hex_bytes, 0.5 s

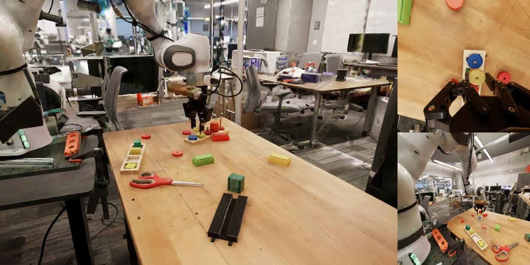R -5 335 1003, -1 100 0, -74 -1 68, 36. Camera 389, 0 34 94, 100 0 0

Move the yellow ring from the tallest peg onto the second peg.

7777DC835800800800B2C
